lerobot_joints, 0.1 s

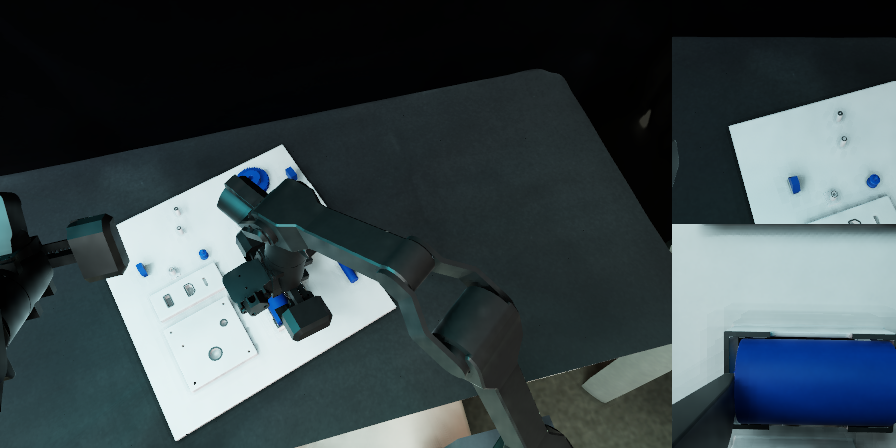R joints 37 124 97 -60 -12 -71, 320 31 43, -8 20 -98, 95 31 -2, 53. L joints 1 69 74 -43 0 -1, 354 258 294, 79 1 -62, 2 -100 1, 86. Camera 20 -1 807, 47 -10 -88, -23 -97 -2
{"right_j1.pos": 36.5, "right_j2.pos": 123.8, "right_j3.pos": 97.1, "right_j4.pos": -60.4, "right_j5.pos": -12.3, "right_j6.pos": -71.4, "right_grip.pos": 62, "left_j1.pos": 1.2, "left_j2.pos": 69.4, "left_j3.pos": 74.2, "left_j4.pos": -43.2, "left_j5.pos": 0.2, "left_j6.pos": -0.5, "left_grip.pos": 100}

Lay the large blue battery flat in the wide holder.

{"right_j1.pos": 36.6, "right_j2.pos": 123.7, "right_j3.pos": 97.0, "right_j4.pos": -60.1, "right_j5.pos": -12.1, "right_j6.pos": -71.4, "right_grip.pos": 80, "left_j1.pos": 1.2, "left_j2.pos": 69.4, "left_j3.pos": 74.2, "left_j4.pos": -43.2, "left_j5.pos": 0.2, "left_j6.pos": -0.5, "left_grip.pos": 100}
